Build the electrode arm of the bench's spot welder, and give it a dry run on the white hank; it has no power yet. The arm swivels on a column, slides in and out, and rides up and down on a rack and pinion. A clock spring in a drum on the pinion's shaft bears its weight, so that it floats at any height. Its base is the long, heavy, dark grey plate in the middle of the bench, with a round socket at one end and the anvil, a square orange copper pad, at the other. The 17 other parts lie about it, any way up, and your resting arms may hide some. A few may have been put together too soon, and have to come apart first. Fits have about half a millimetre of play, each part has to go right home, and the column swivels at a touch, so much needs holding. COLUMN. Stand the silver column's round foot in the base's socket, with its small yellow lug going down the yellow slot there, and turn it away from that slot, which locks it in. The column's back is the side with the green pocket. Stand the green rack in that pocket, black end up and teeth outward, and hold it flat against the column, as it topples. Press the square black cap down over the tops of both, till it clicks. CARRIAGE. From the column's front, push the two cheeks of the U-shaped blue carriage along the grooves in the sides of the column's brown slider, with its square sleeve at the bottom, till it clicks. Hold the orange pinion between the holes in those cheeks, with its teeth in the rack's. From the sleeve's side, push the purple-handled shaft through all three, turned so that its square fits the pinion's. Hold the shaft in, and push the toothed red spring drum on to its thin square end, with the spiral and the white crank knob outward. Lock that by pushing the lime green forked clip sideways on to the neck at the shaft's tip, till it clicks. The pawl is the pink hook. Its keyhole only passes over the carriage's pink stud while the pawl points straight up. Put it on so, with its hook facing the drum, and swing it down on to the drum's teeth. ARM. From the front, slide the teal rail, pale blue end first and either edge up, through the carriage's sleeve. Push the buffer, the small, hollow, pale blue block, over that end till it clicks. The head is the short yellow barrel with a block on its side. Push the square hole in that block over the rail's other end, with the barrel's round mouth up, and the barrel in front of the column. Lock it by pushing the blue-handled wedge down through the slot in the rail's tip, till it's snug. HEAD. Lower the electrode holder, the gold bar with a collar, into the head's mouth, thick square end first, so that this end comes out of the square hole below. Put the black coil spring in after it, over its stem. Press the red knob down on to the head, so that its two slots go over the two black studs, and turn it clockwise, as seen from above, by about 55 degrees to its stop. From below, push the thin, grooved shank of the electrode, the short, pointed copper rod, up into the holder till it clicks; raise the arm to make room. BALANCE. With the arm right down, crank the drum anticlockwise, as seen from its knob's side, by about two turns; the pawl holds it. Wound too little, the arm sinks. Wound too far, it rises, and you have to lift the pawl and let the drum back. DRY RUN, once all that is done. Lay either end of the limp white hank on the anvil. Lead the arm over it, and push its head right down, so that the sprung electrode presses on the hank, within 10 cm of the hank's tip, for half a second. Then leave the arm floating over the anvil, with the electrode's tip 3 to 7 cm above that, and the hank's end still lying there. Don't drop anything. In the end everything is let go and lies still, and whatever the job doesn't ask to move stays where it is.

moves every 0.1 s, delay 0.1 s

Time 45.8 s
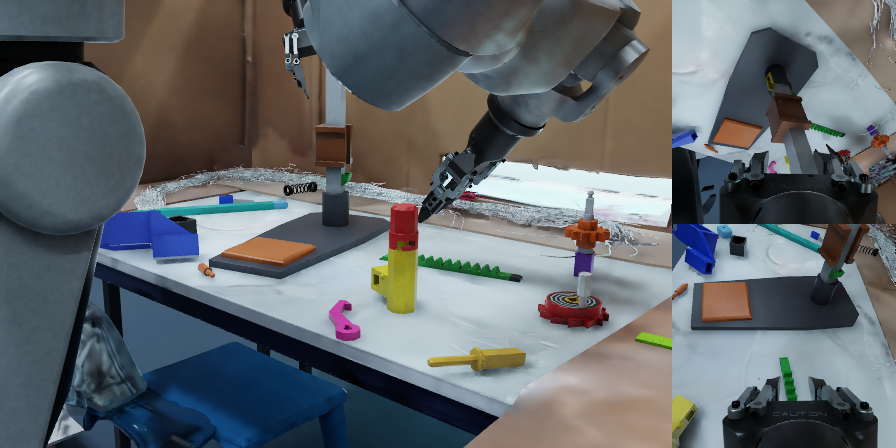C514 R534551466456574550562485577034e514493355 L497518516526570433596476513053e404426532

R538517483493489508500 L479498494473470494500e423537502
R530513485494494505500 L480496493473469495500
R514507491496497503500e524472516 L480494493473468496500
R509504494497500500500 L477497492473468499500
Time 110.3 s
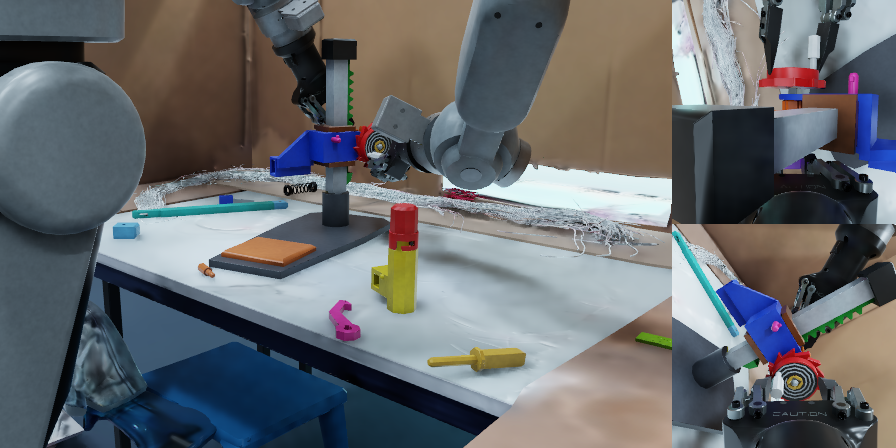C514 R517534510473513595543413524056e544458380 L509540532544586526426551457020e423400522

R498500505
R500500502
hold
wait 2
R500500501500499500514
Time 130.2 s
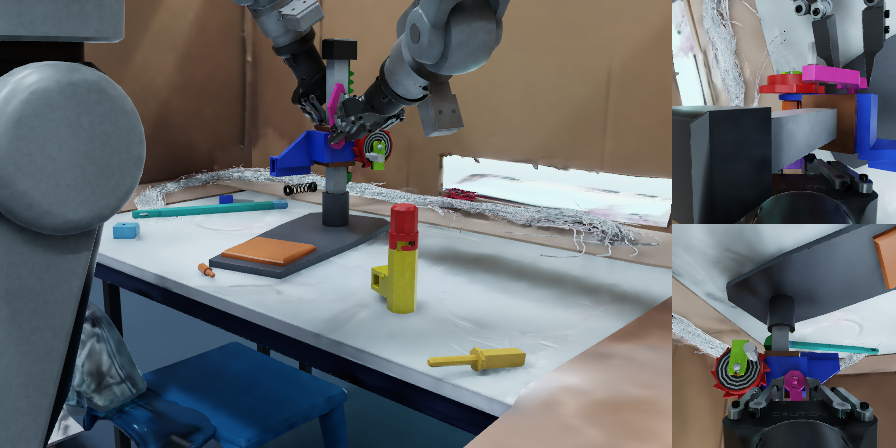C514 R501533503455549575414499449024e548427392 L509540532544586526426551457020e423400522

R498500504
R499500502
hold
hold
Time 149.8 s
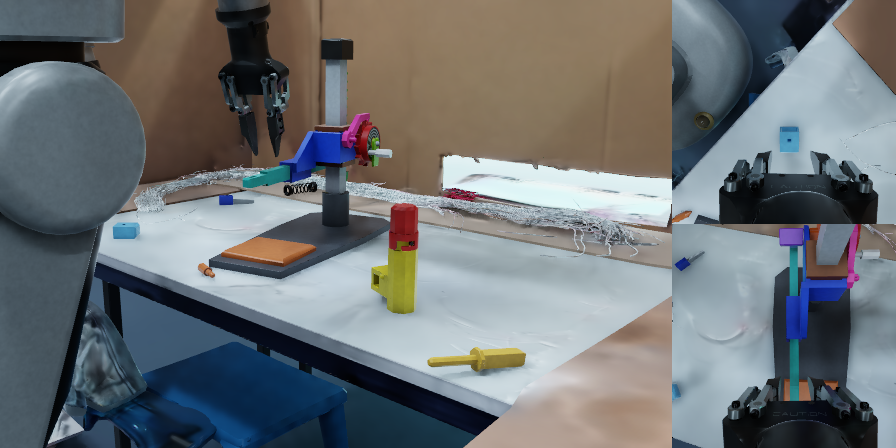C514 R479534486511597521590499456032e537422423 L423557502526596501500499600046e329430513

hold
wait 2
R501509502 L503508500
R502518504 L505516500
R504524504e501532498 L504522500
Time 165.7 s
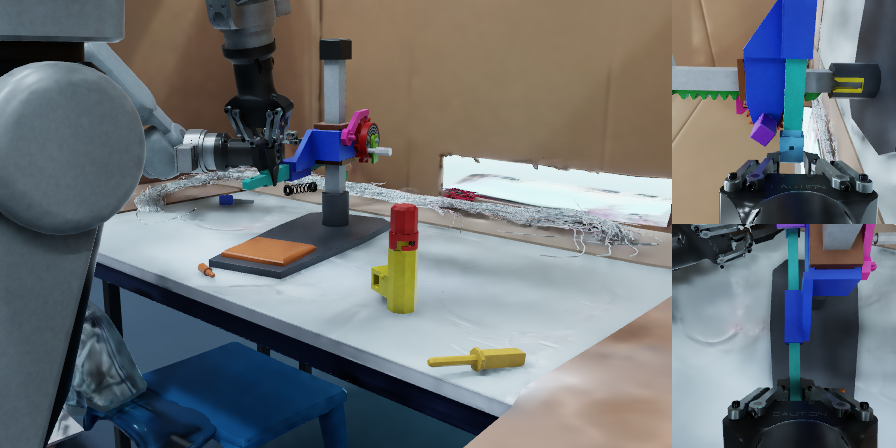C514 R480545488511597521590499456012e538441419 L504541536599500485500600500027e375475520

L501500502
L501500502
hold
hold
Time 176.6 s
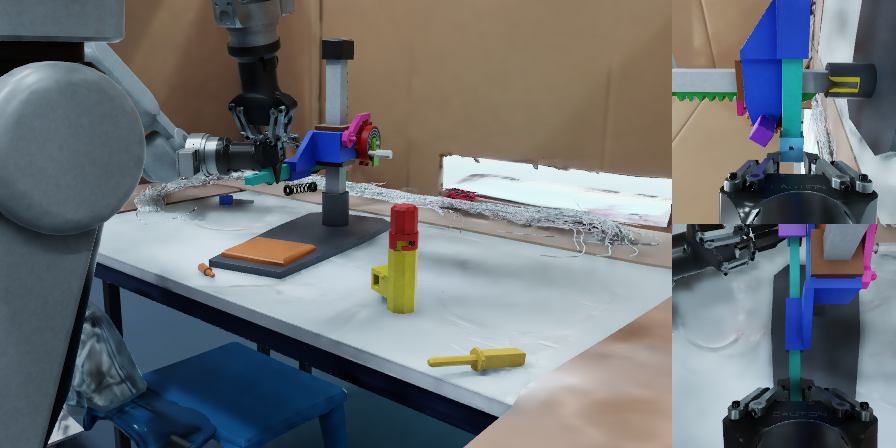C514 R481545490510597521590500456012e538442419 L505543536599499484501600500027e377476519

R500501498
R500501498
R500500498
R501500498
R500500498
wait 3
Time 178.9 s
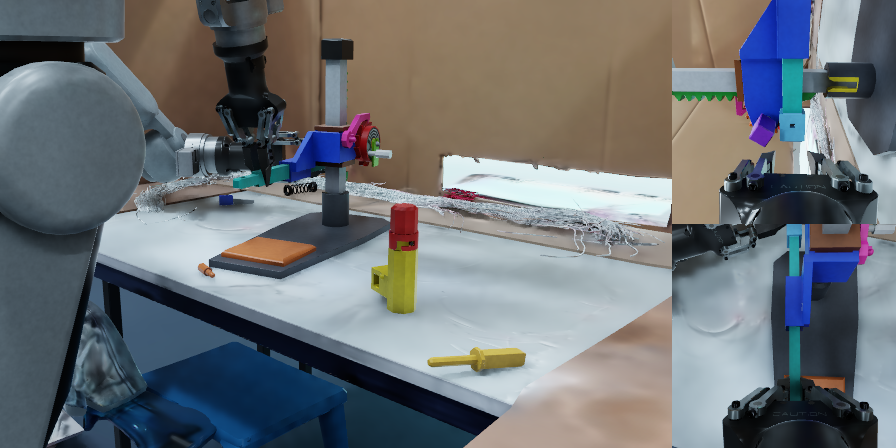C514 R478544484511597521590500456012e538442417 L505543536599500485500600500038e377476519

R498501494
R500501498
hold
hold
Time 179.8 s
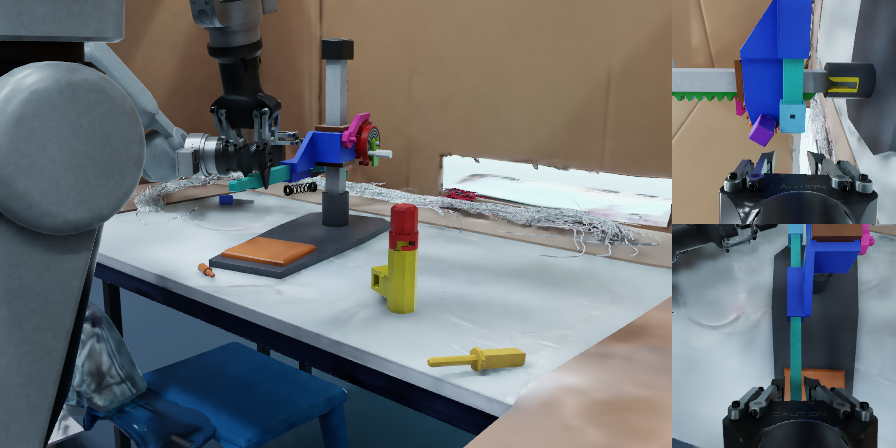C514 R477545482511597521590499456023e538443417 L505543536599500485500600500038e377476519

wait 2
R500496499 L497500501
R499491498 L493500502
R497481497501500501500 L484500500500501500500
R497473496502500502500 L477501498
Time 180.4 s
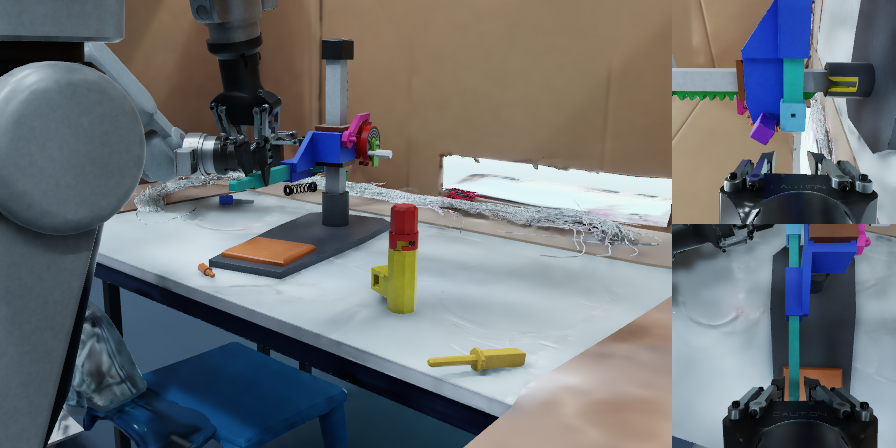C514 R476542481511597521590499456023e540441414 L502542536599500484500600500038e375475520

R495465494510499508526 L474502485499504501500
R494461493516497513526 L474500472500506501500
R495458487523496517518 L474498459500508500500
R494455487529496520505 L474498451499509500500
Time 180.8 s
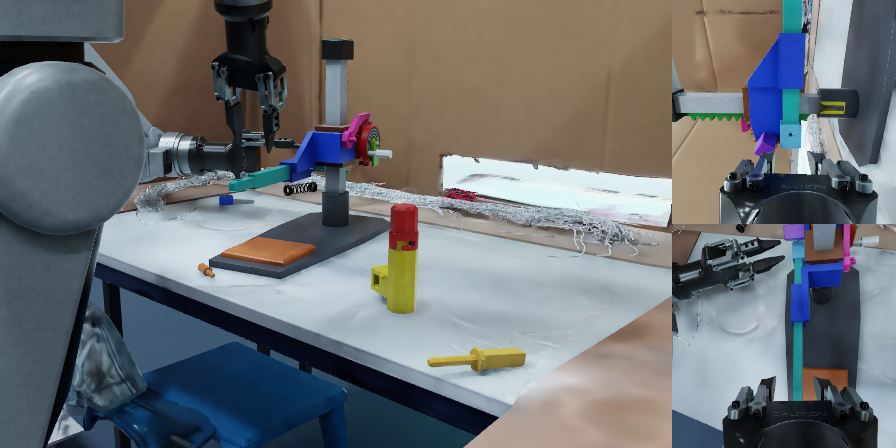C514 R476526480494590544589524462048e545437389 L491543527597501477499600500038e368472520

R504470472531497519500 L474499447499510501500
R513484464532498516500e473503362 L474497448499510500500
R527505452529501512500e459498384 L475497451499509500500e478497494
R538515449529502507500 L477498453499509501500e479498493
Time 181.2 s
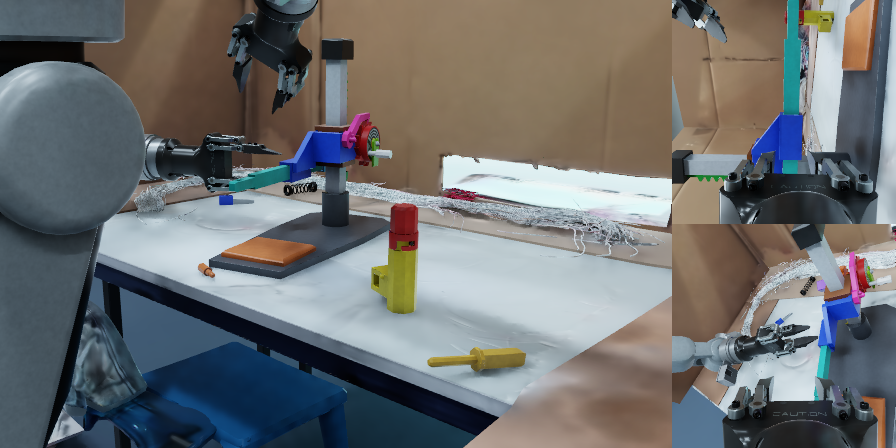C514 R480515469473553580581558489049e542436344 L481543505593502463498600500038e360469520

R545525445524502499500 L484496467500506500500
R547527445520501493500 L490496478500504499500
R546524448514499487500 L494499489
R547525448509498482500 L497500497
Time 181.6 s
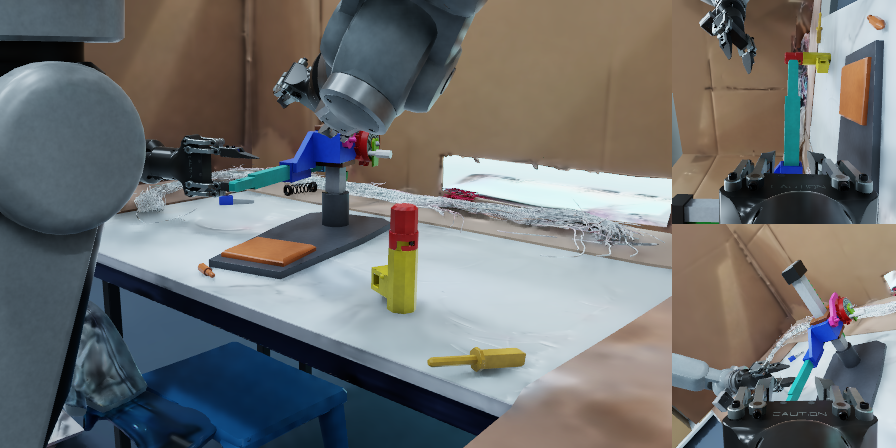C514 R496521451474526593583555507049e533433327 L476542495590502457498600500038e356468518

R546520450504495479500
R546522449497493476500
R548518452491491475500
R547515455486489475500
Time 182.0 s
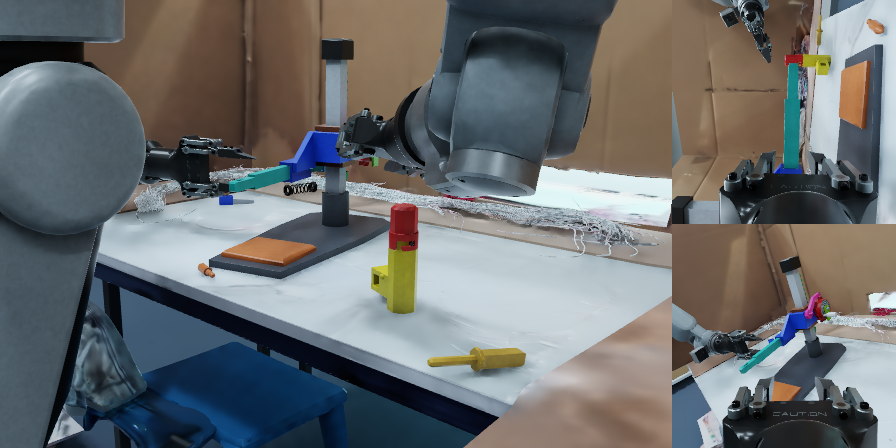C514 R512529429474532591595527518049e528428320 L476542494590501457498600500038e356468518

R538520469480488476500
R527526482475487478500
R509529505474487482500e508502507
R498534519473488484500e523516521
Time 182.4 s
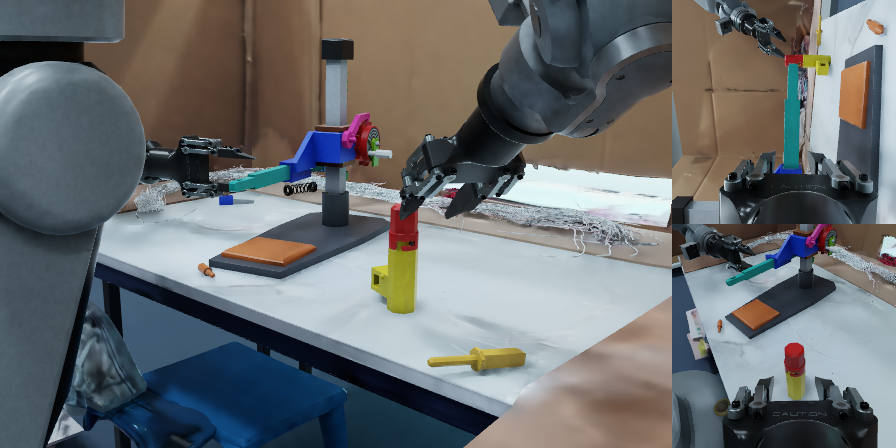C514 R526541417475569568595503532049e521423314 L476542494590501457498600500038e356468518

R487526521480490490500
R489515516488493495500
R496507507494497497500
R499500505
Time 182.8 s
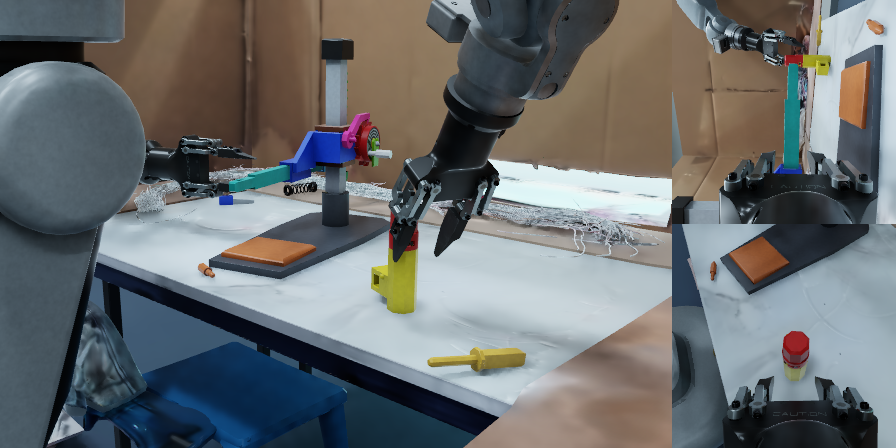C514 R523551423479587544590500543049e529429321 L476542494590501457498600500038e356468518

hold
hold
hold
R499506504 L509501495
R497514508 L517502491501500500500
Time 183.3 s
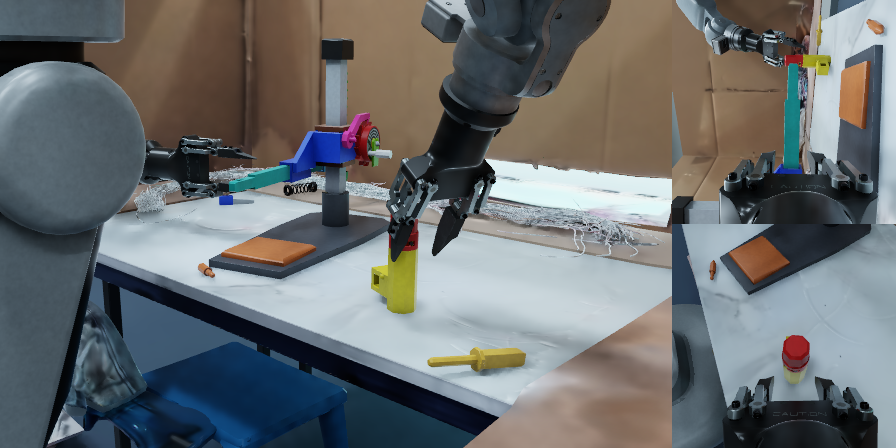C514 R523552424480588544590500543049e529430322 L476542494590502457498600500038e356469518

R494520509 L523500488
R495521508 L523498489
R495519507 L517498492
R496517505 L511499495
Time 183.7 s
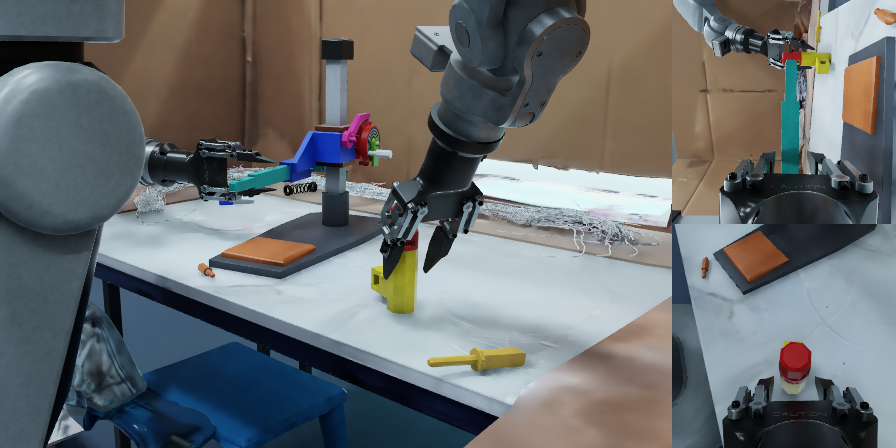C514 R521559429480588544590499543049e533435327 L485542489590502457498600501038e359471518

R497512503 L506500499
R498508502 L503500500
R499504501500500501460 L501500502500499500461
R499502500500500501460 L501500501500499500461
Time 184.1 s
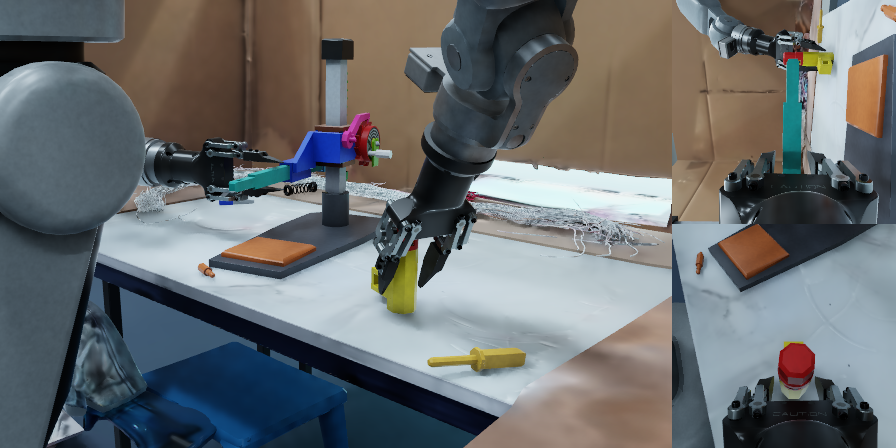C514 R520563430480588544590499543044e534438330 L486542489590502457498600501033e360472518

R500501499500500500462 L501500501500500500474
R499501499500500500471 L500500500500500500481
R499501499500500500471 L500501500500500500481
R499501499500500500471 L500501500500500500481
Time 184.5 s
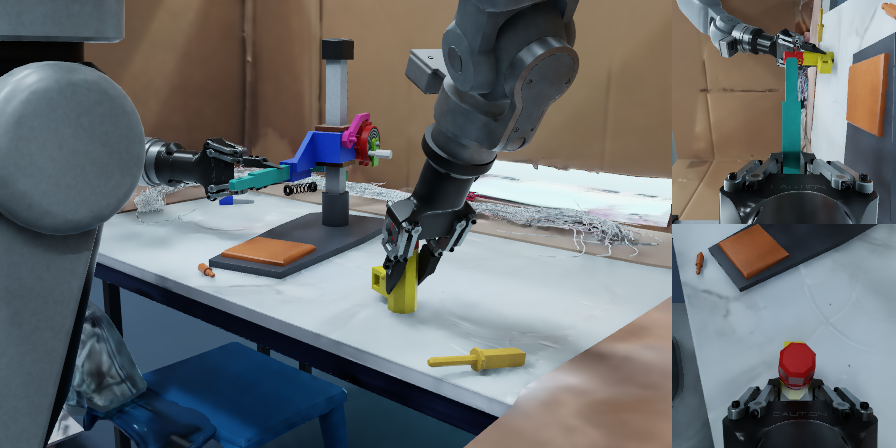C514 R520563430479587544590500543030e534438330 L486542489590502457498600501020e360472518

R499496499 L500500500
R500492499
R493484504500497500490
R486478510500494500490
R470477520501488501490
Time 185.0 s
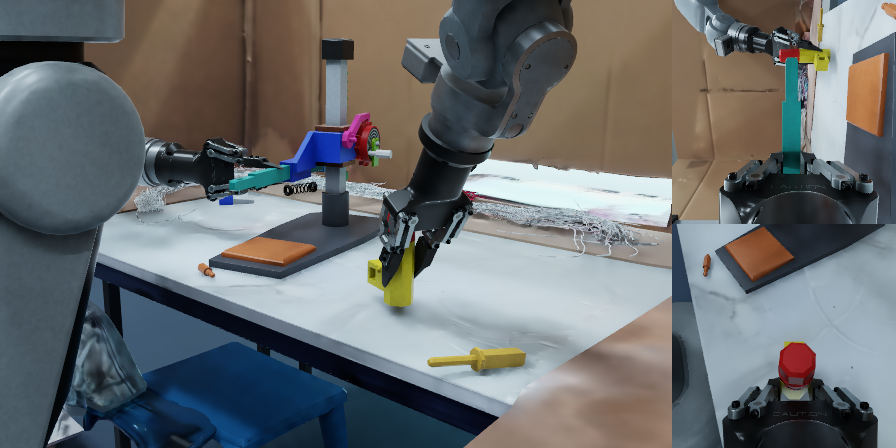C514 R518559430478588542589500546030e534437329 L486542489590502457498600501020e360472518

R459479526501484500490
R450480531502481501490
R447480532502479501490e510524526
R448481531501479500490e510528531
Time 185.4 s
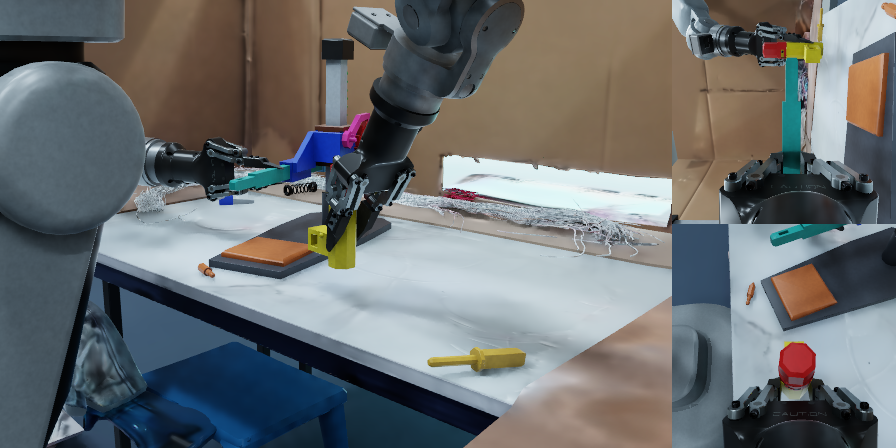C514 R501552439468588536575501566030e537441336 L486542489590502457498600501020e360472518

R445481532501479501490
R449482530501480501490
R456483530502482501490
R471488526501487500490
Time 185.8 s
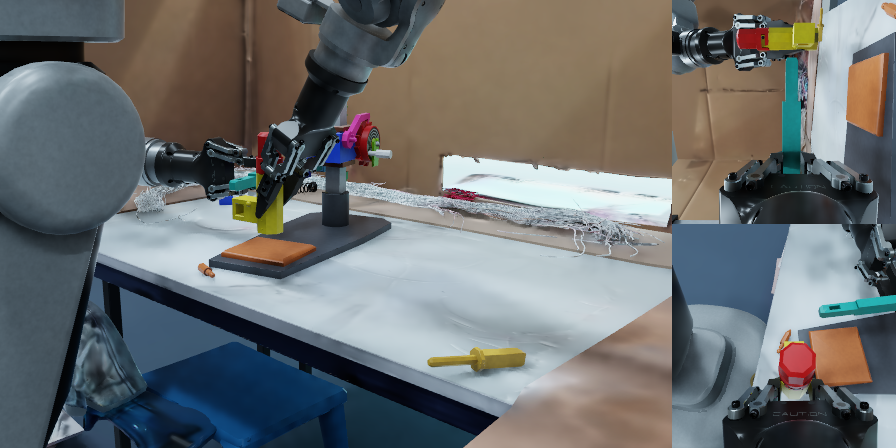C514 R479545451458587525553501585030e542451352 L486542489590502457498600501020e360472518

R486493523500492500490
R499497517500497500490
R504499511
R504498506
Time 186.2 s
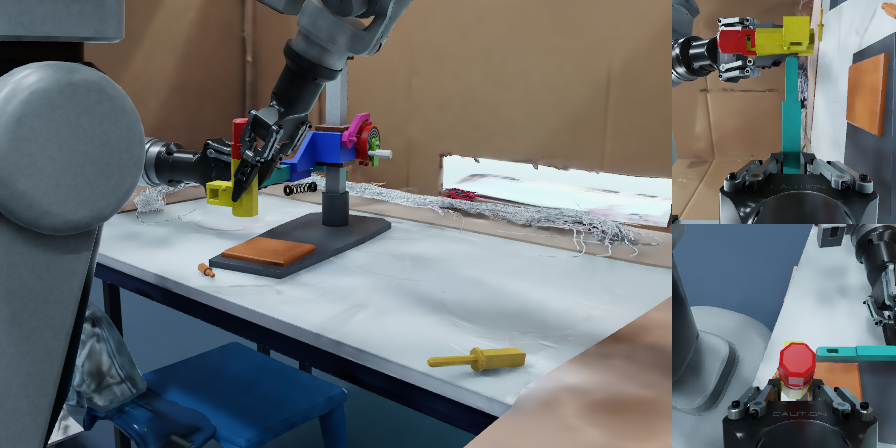C514 R473543459455587521544501590030e544455364 L486542489590502457498600501020e360472518

R501497503
R500498502
R500498502
R500498502
R500498502
hold
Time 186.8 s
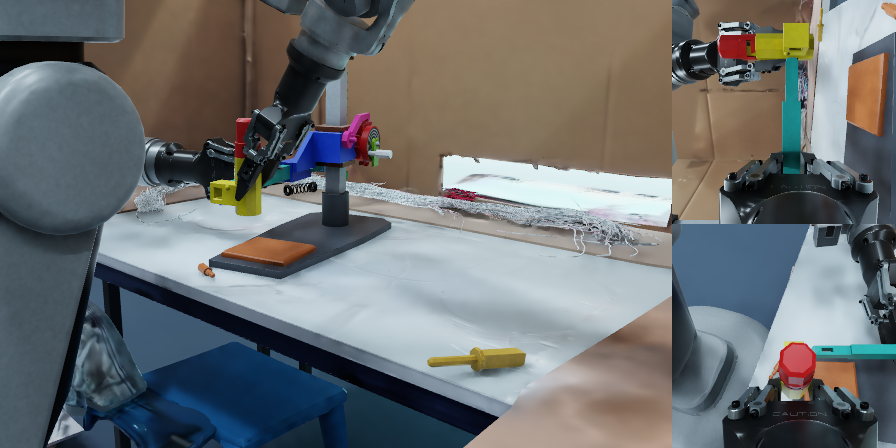C514 R474543460455587521544501590030e544455365 L486542489590502457498600501020e360472518

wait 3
R500499501
R500497502
R502497504
R503499506
R503500505
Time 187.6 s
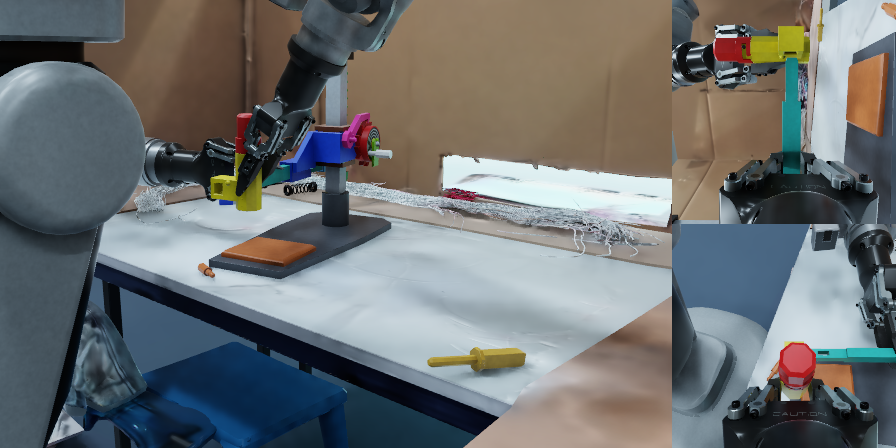C514 R474542462455587521544501590030e544455366 L486542489590502457498600501020e360472518

R503500504
R502500503
R502500503e503494505
R501500502e503494504
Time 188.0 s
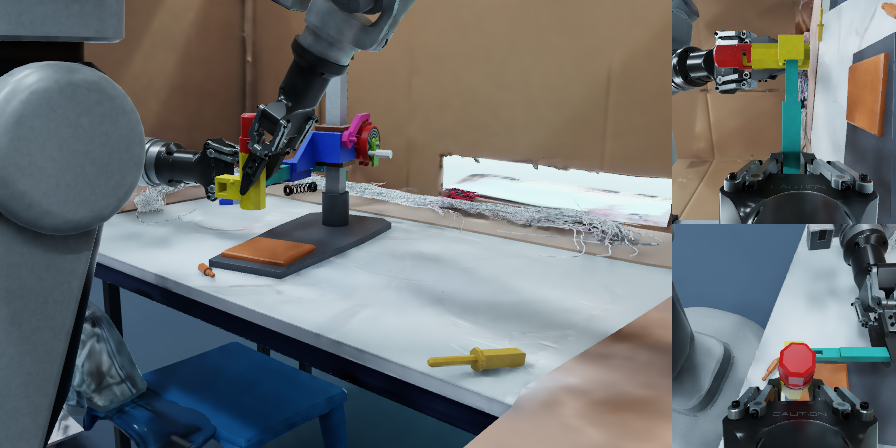C514 R475542463455587521544501590030e544454367 L486542489590502457498600501020e360472518

hold
hold
hold
R503500505
R505500509
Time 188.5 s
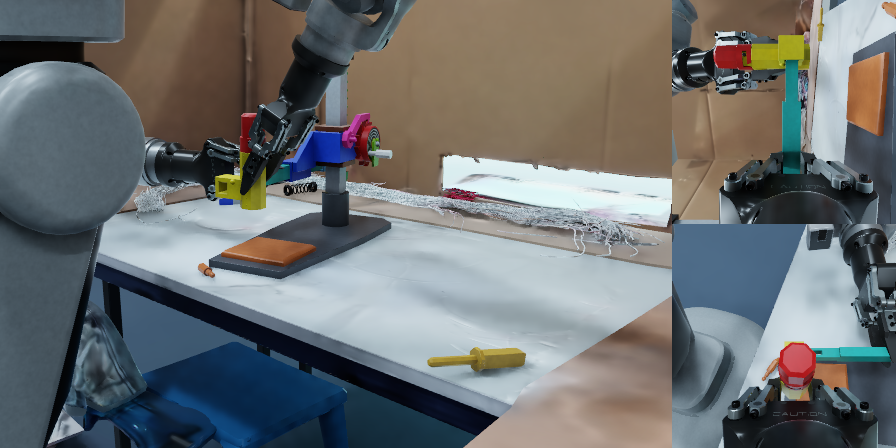C514 R475542463455587521544501590030e545453368 L486542489590502457498600501020e360472518

R506499511
R505499510
R504500508
R503500505
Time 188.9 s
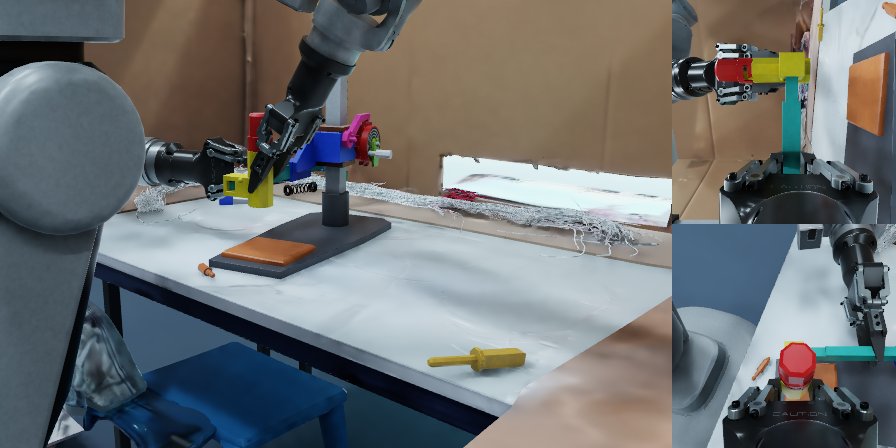C514 R477542467455587521544501590030e545453371 L486542489590502457498600501020e360472518

R501499503
R501499503e502494506
R501499502e502494505
hold
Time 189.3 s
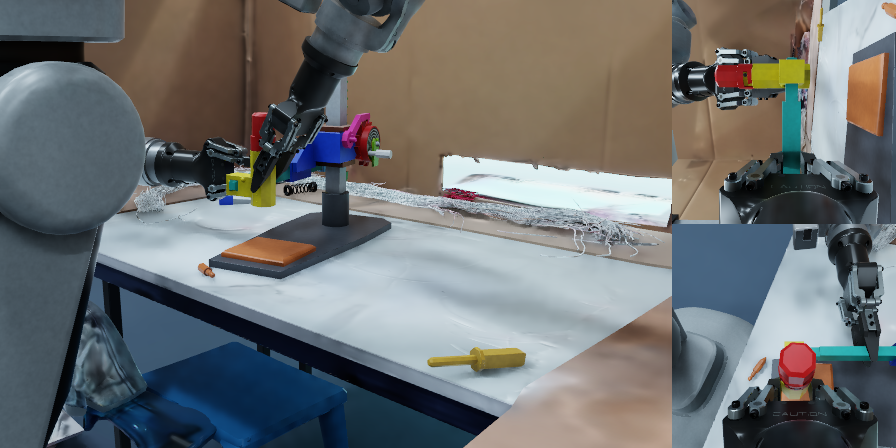C514 R478542468455587521544501590030e545453372 L486542489590502457498600501020e360472518

hold
hold
R501500503
R502500506
R503499507
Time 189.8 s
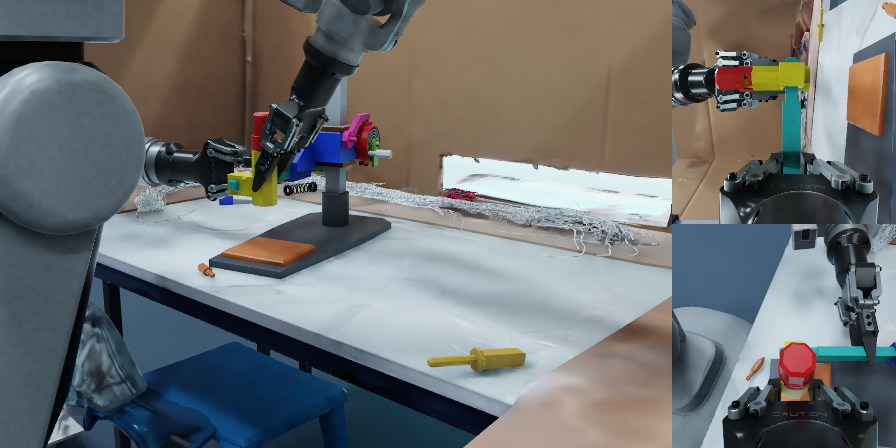C514 R478542469455587521544501590030e546452373 L486542489590502457498600501020e360472518

R504499507
R503499507
R503500506
R502500504
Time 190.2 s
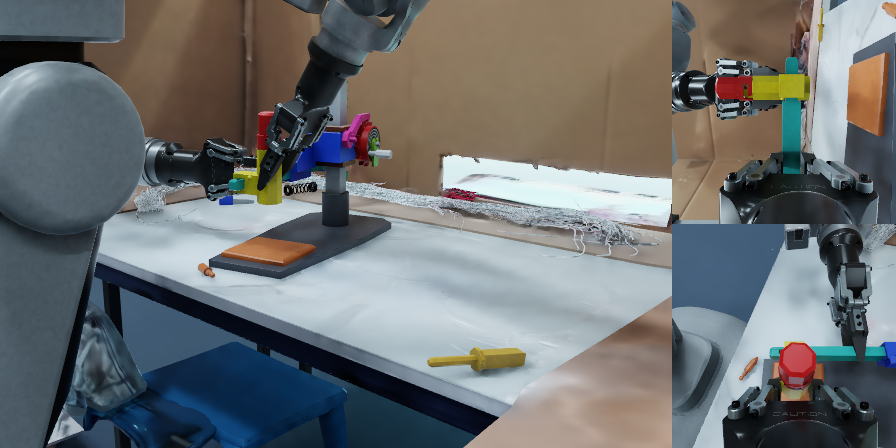C514 R479542472455587521544501590030e546452375 L486542489590502457499600501020e360472518

R502499503e502494506
R501499502e502494505
R501499502
hold
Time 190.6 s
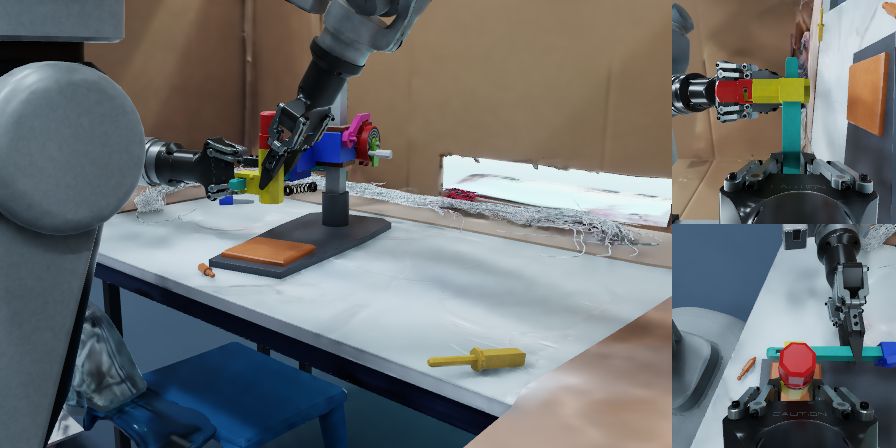C514 R480542472455587521544501590030e546451377 L486542489590502457499600501020e360472518

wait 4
R501500501500501500514 L500501500500500500514
R501500501500501500513 L500501500500500500513
R501500500500500500510 L500500500500500500511
R499503496
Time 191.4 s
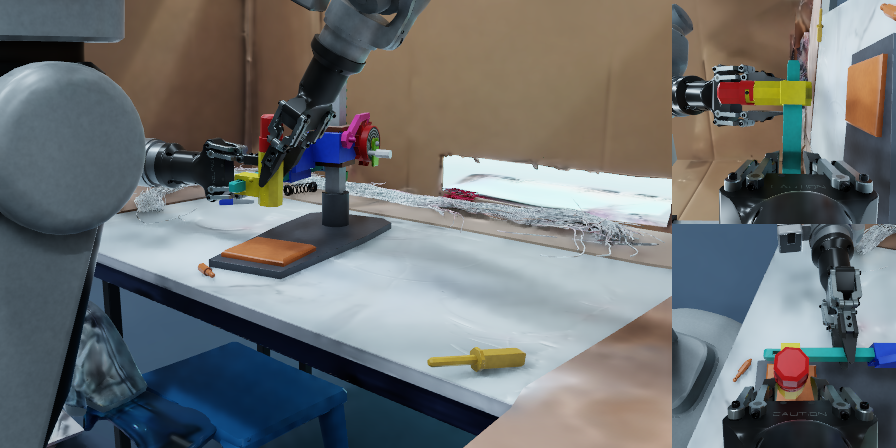C514 R480541474455587522545500590041e546451377 L486543489590502457498600501031e360472518

R499503496
R499502497
R499501498
R502499497 L497499503
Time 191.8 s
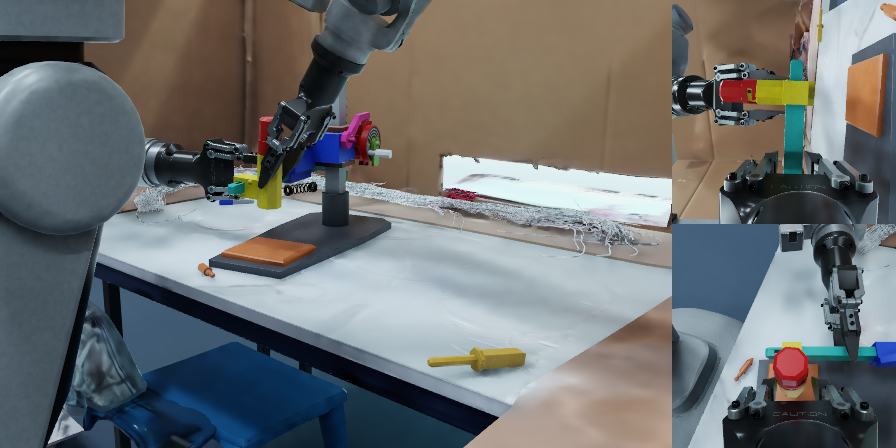C514 R480542473455587522544501590041e546451376 L486543489590502457498600501032e360471518

R506496496 L493499504
R513491494 L484501512504501502500
R517487493502499500500 L477503518507502503500
R520490496510496500500 L474506535517503507500
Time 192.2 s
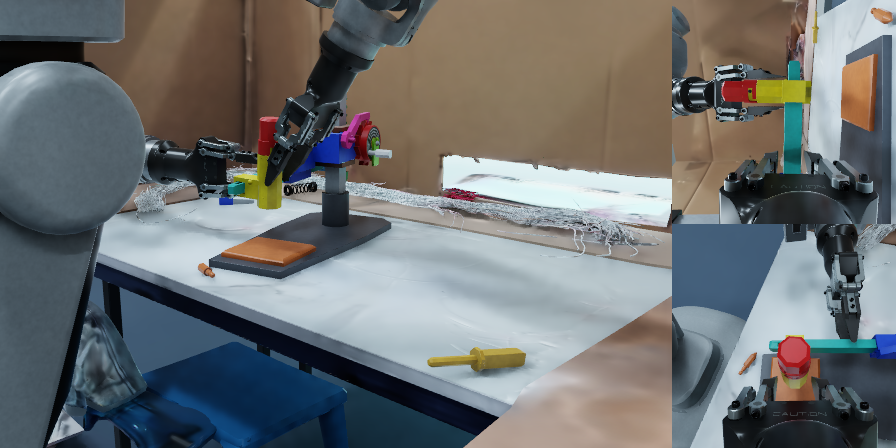C514 R483540471455587521544501590041e546449373 L481543493590505457497600505032e358468519

R520495499518492501500 L473509545526505511500
R519503500526488502500 L475507558532506514500
R519509503533485503500 L475510557535508515500
R518513501535484503500 L476508557536508515500e479472498
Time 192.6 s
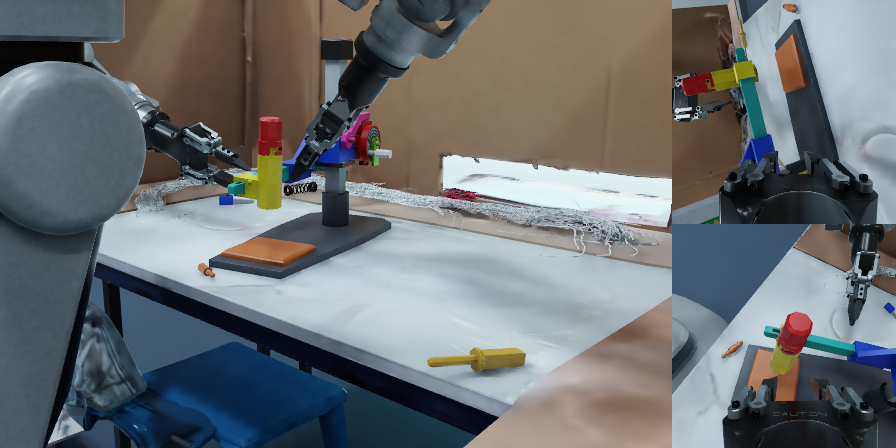C514 R491537472448575541529471591041e545448361 L470549513582539458481588544032e349454522

R517515501535484503500 L475509557536507515500e480479495
R507512503535483503500 L477506558536508514500
R504510504535484502500e518472570 L477507557536508515500
R498506504519492503500e522458574 L488503531520505508500
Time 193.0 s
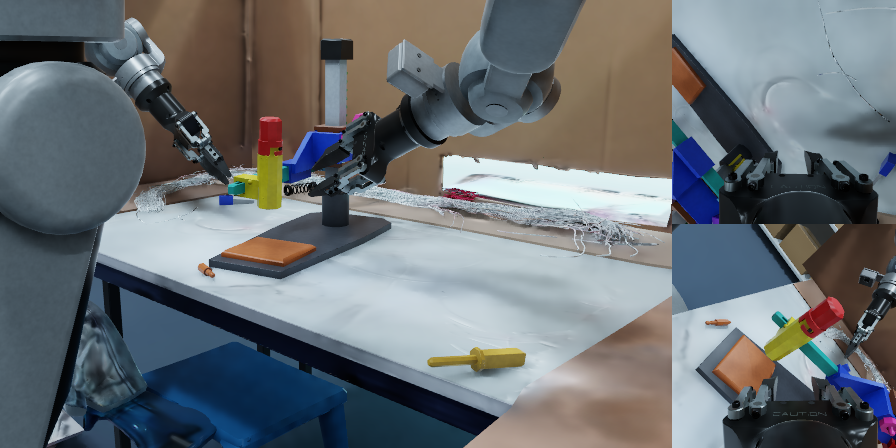C514 R493541473433545558511428569041e543454359 L458555538564574482472545585032e343445521

R494501500526485501500e515475576 L488504526518505508500
R493500499536480500500e498512564 L479510543528506513500
R485499502542478502500e485540560 L485504538523505510500
R478499503545476504500e474555563 L491504521514504506500
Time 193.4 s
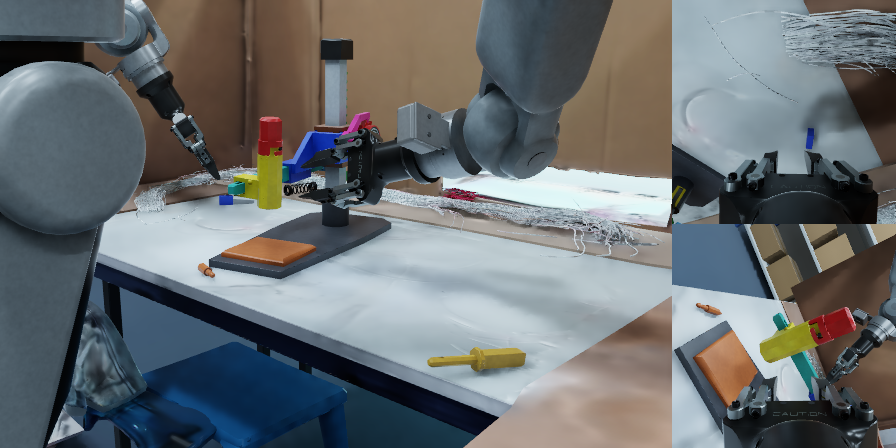C514 R490541476423525559504410543041e545452379 L451558555551586506475508596032e342442521

R479500500538479504500e472551556 L495503510507502503500
R482501498529483503500e473542545
R493505499513492501500e484523524
R503505502
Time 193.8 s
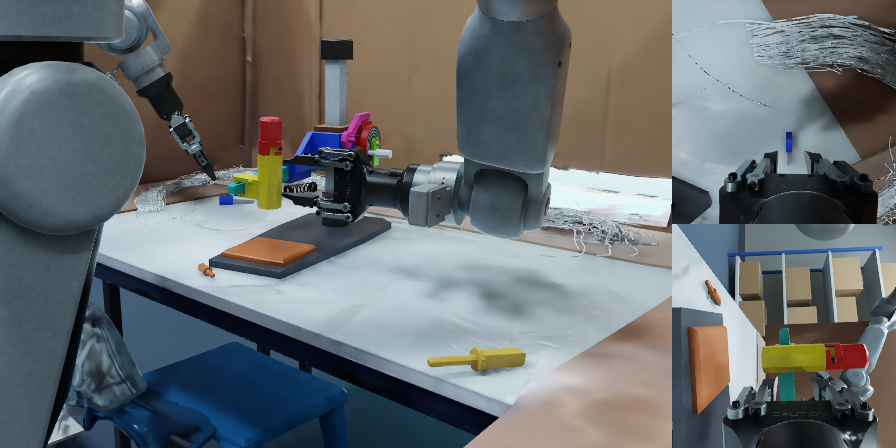C514 R483541476410498544503400501041e538467396 L449559559548587513477498597032e342441521

R504501501
hold
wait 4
R492502504501500499500 L505507501
R483504508502500498500 L509515502
